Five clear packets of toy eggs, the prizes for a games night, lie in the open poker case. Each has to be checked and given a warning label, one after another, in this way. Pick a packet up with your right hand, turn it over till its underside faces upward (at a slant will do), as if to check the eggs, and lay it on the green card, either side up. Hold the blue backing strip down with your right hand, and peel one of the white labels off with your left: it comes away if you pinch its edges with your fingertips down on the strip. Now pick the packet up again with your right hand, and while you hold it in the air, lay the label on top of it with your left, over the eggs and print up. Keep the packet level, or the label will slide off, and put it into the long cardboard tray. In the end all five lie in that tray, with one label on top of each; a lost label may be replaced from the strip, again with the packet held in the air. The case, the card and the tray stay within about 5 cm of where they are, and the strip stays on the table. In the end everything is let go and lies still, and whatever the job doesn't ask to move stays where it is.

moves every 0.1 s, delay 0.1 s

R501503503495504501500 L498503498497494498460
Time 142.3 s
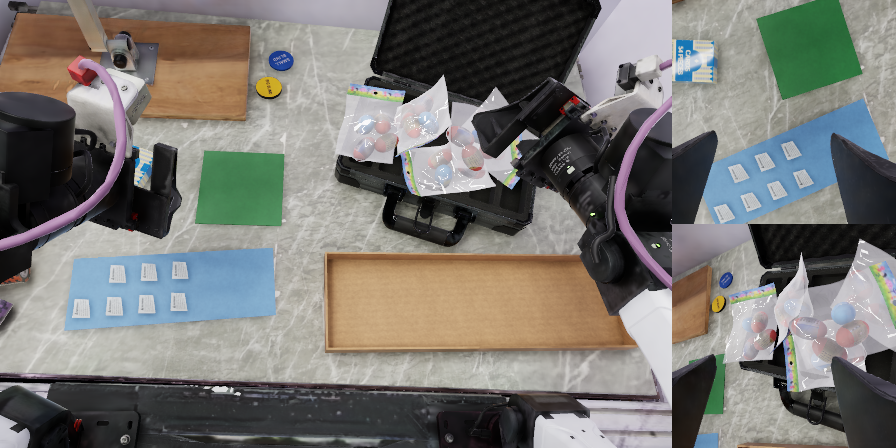C565 R562620339481533593587549501088 L451631313522564573596500472087

R502505505490508502500 L495506495494489496460
R503507508484513502500 L492509493491482493471
R504502511482516503500 L489511492489477492500
R507499512481519503500 L488511491488474491500
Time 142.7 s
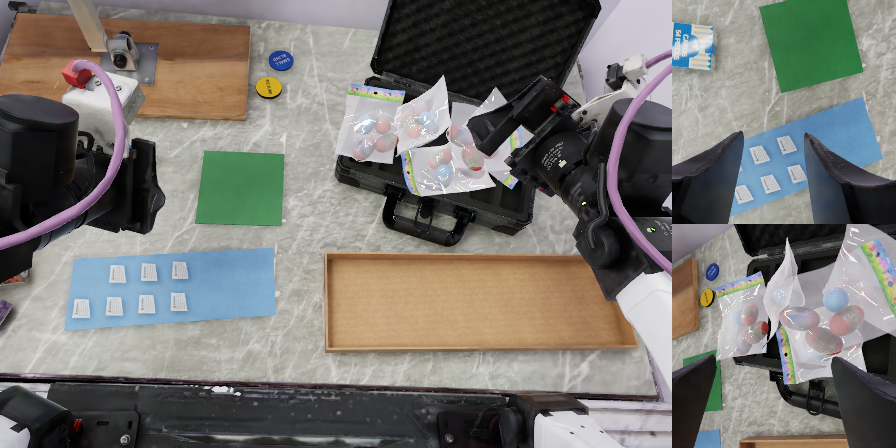C565 R562624340485543589586550490088 L450633312518568571598495480047

R509502510480521503500 L487510491488473490500
R510507508478521502500 L487508491488472490500
R509509506477521502500 L487506492489472490500
R509509505477521502500 L486504493489471490500
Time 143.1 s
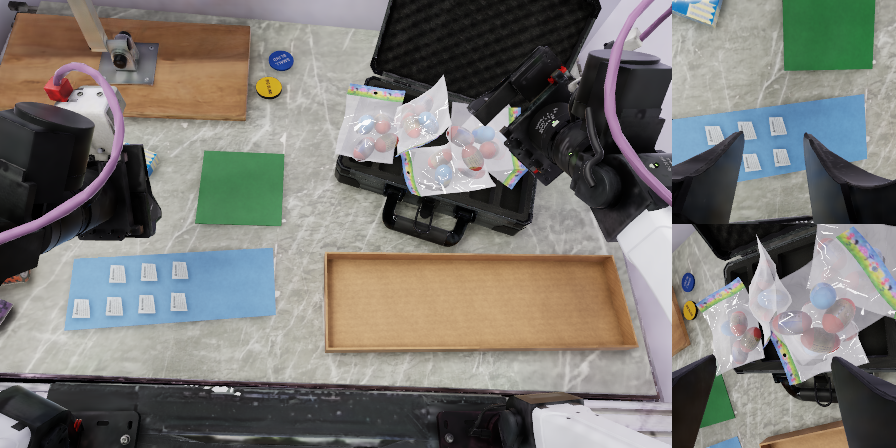C565 R563625345498560580581549466088 L448638308509576564599486503047

R509509503477522502500 L485502494490470490500
R508509502477522502500 L486500495490470490500
R508509501477521502500 L486500494490470490500
R508509500477521501500 L486501494490470490500
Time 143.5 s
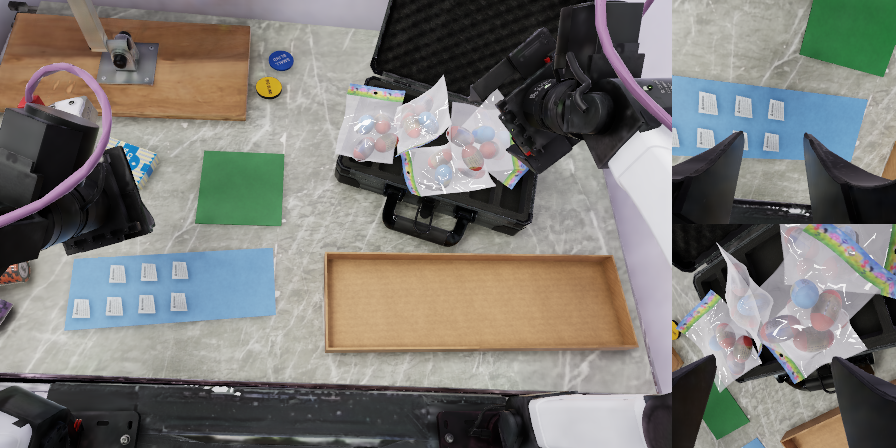C565 R564629349509576564570541442088 L445642305500584554593480530047

R508509498476521501500 L486502493490470490500
R509509497475521501500 L487503492489471491500
R510509496475521501500 L488503492489472490500
R511510493474521500500 L490503492489472490500
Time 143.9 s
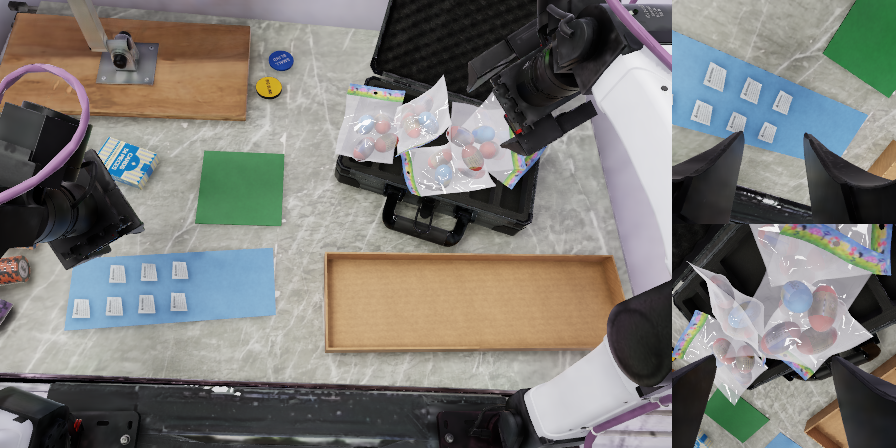C565 R565631353515588545557530423088 L441645303494590543580479556047

R511510491473521500500 L491502491489472489500
R512507487479516499500 L491502491489472489500
R511504482485510498500 L492502491488473489500
R509501477489506498500 L492503491488473489500
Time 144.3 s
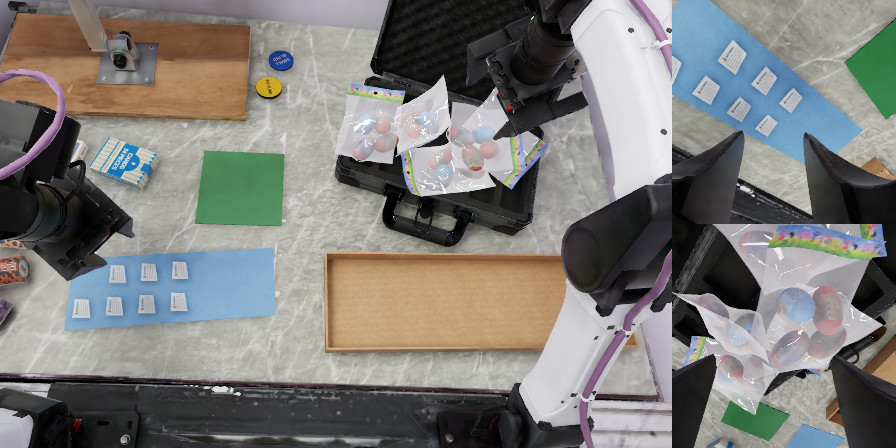C565 R566635357518595525543516411088 L438649300492595530561481577047

R506495483494503498500 L493503491488473489500
R505494489497502498500 L492503490488473489500
R505494492498502498500 L492504489487473489500
R505494494 L495502491490480492500
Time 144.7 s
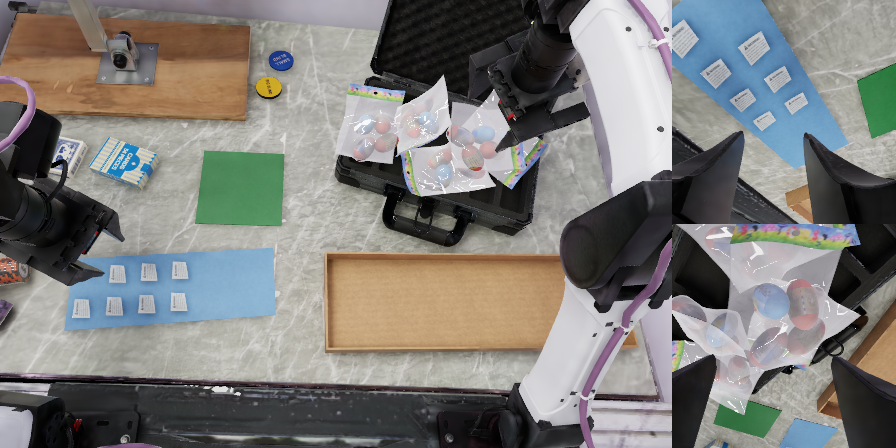C565 R566636353519597518540509409088 L435652298496598517538486591047

R504494496 L497502491490482493500
R504496498 L498502491491484493500
R503497499 L496503490490483493500
R502498501 L496502491492487495500
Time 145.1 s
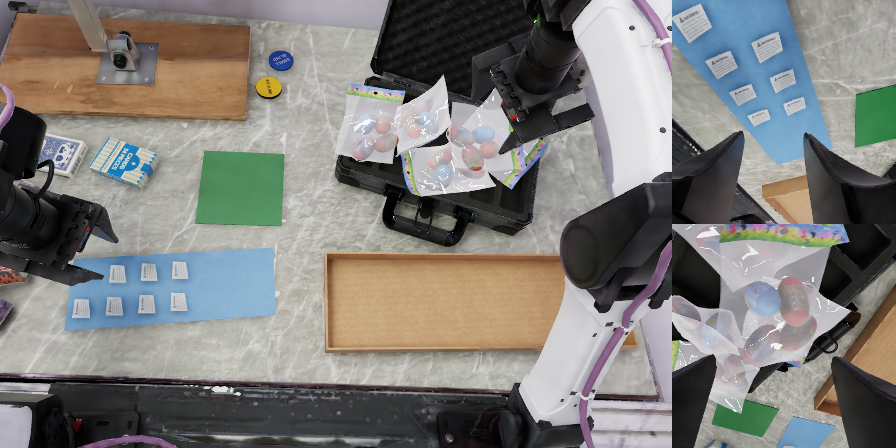C565 R567635351520597516539508408088 L433653297500599510521490597047

R501498501 L497503490492488495500
R501498501 L497503489491488495500
L496505487490485494500
L496506486489486494500
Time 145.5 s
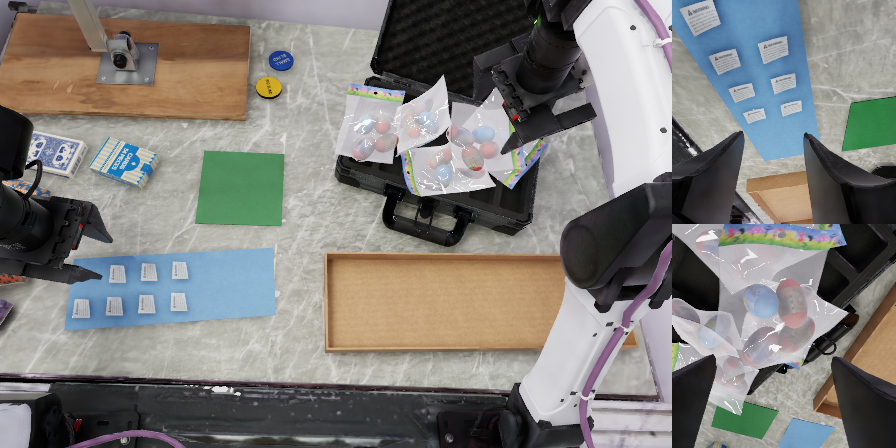C565 R568635351521596516539507408088 L432654297503600507510493599047

L498505487491490495500
L500503488492494497500
L501502489493496498500
L501502489494497498500
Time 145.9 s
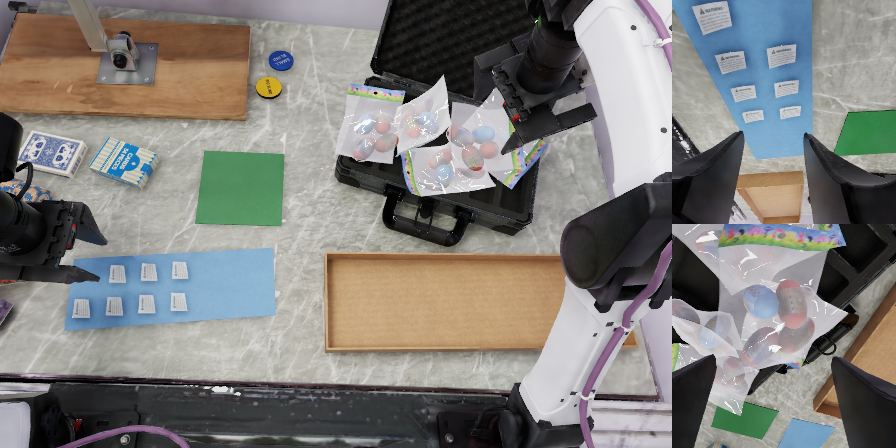C565 R568635351521596516539507408088 L431655296505600503501497600047

L501501489494498498500
L501501490495498499500
L501501491495498499500
L500501493496498499500
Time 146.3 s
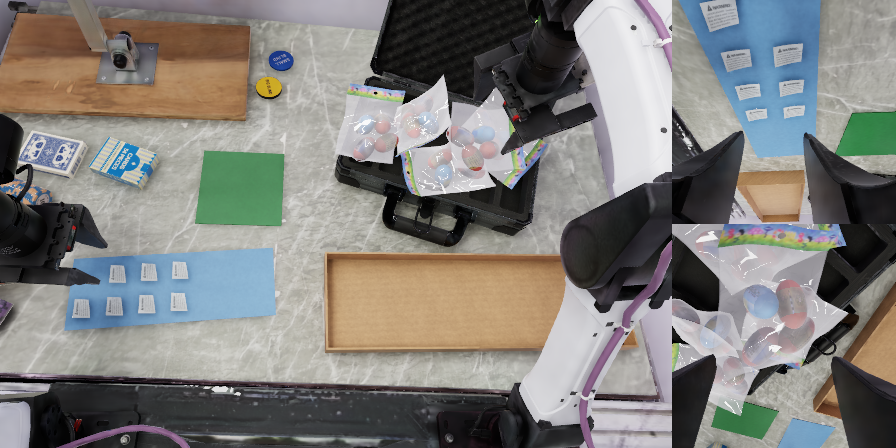C565 R568635351521596516539507408088 L431655295506600501500499600047

L500501496
L500501498
hold
hold
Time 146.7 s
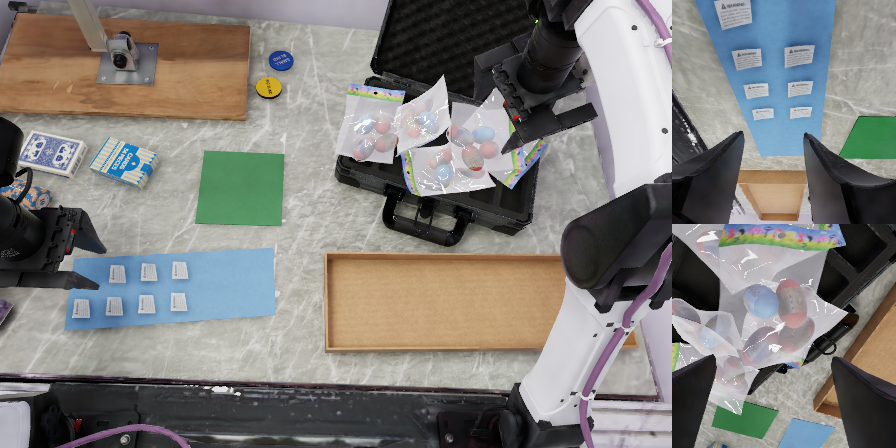C565 R568635351521596517539508408088 L431655294507600498498502600047

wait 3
R499505500501505501500
R500509499502510502500
R500518497503515503500
R500525495503519504500
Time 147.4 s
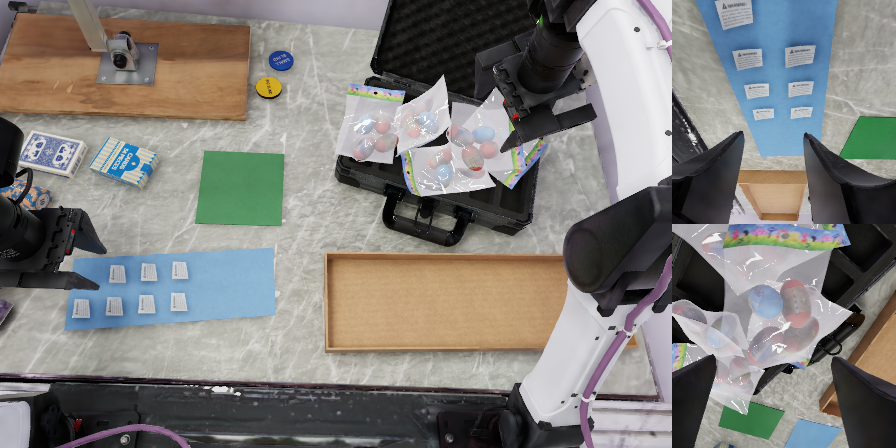C565 R568635351520596519536510407088 L431655293507600498498503600047

R498531499503517504500
R496533505503513503500
R494534508502508502500
R492535508501504501500
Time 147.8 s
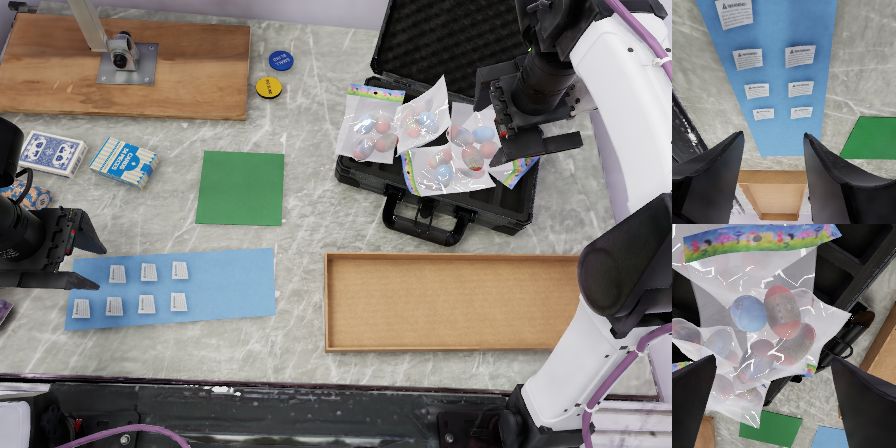C565 R568642350521596518522513403088 L431655293507600498498503600047

R492532505
R493530503
R493523501
R493517500
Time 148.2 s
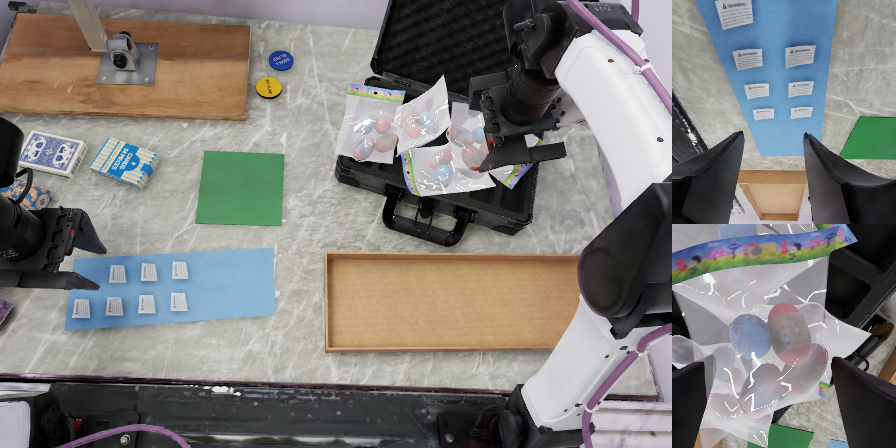C565 R567649352520596519519515403088 L431655293507600498498503600047

R494513498
R495512497
R496512496
R496512496
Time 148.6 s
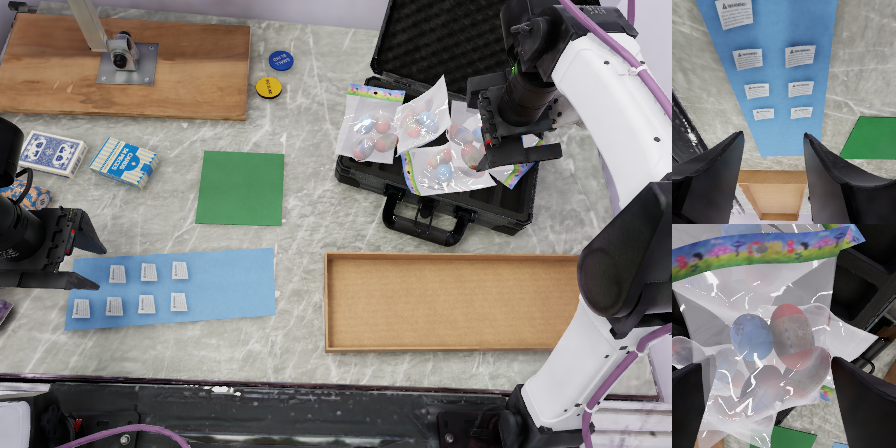C565 R567649352520596520519517403088 L431655293507600498498503600047

R496512496497500500494
R497509497497500500494
R499507497498501500488
R500505498498501500488
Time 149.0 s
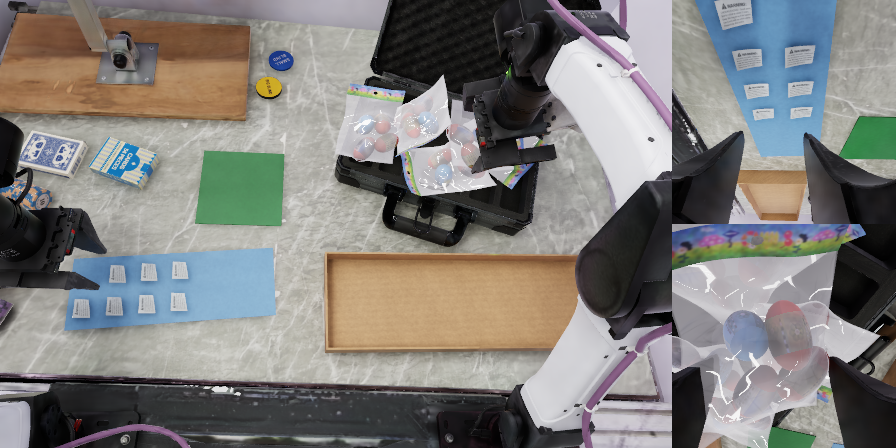C565 R566651352520596520519516403081 L431655294507600498498502600047

R501505498498500500488
R500504499499500500488
R500504499499500500488
R500504499499500500488
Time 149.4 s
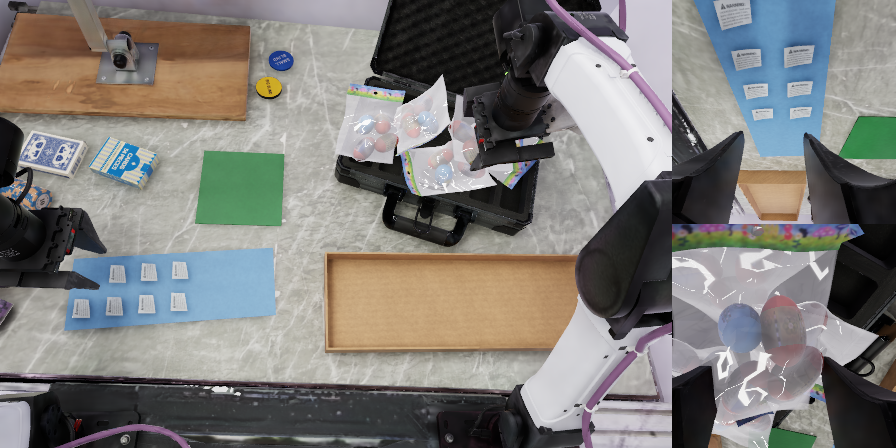C565 R566651352520596519518516403071 L431655294507600498498502600047

R500503499499500500488
R500503499499500500494
R500503499499500500494
R503497500499500500494
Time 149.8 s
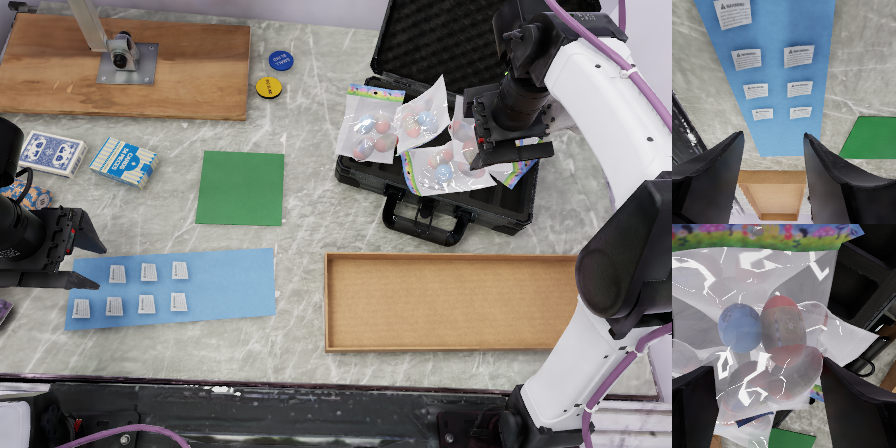C565 R566651352520596519518516403069 L431655294507600498498502600047

R505491500499500500504
R508479500
R511468500
R511455500501499500500
R512446499503499500500
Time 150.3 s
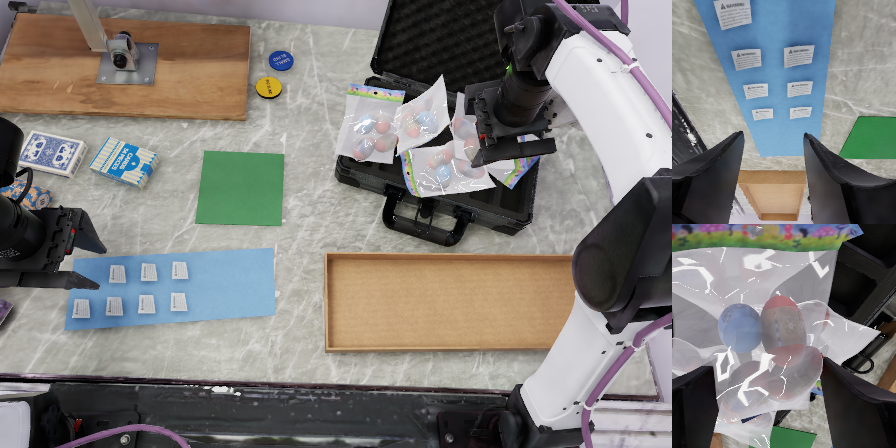C565 R566649352520596518518515403069 L431655294507600498498502600047

R509444496504499500500
R507447493503498500500
R506463492
R505477492
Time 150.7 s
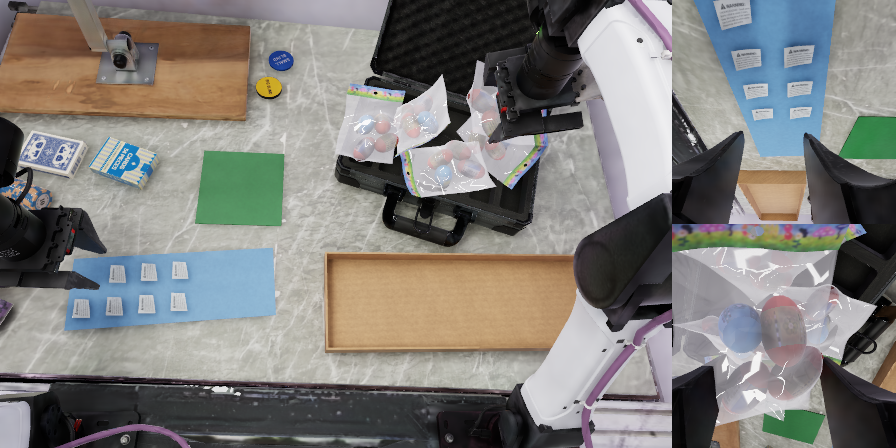C565 R568634354520595524517521404069 L431655294507600498498502600047

R505489492
R505492494
R505490497
R505488498
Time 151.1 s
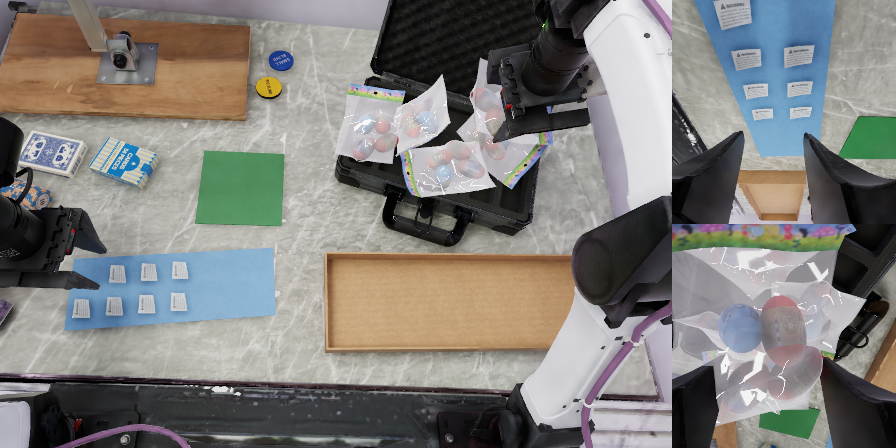C565 R568633352520596521518518403069 L431655294507600498498502600047

R504488499
R502491499
R500494499
R499496499
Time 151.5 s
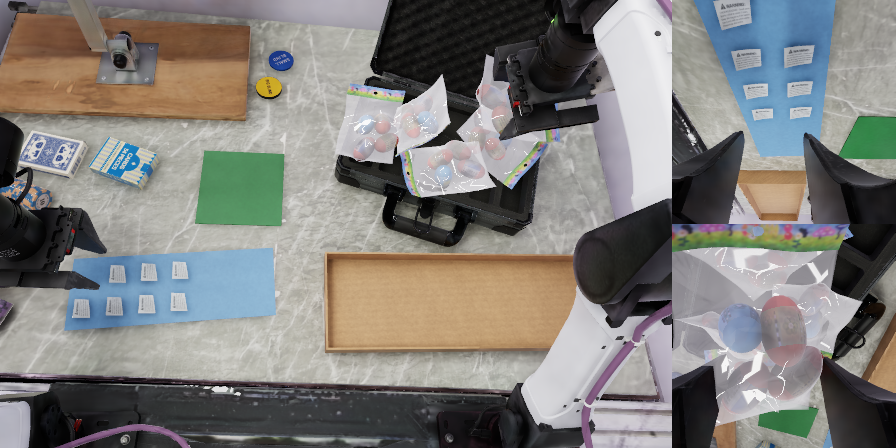C565 R569631352520595522519518404069 L431655294507600498498502600047

R499496499
R499496500
R499497500
R499497500
R499497500
R499497500
R499497500
R499497500
R499497500
R500498500
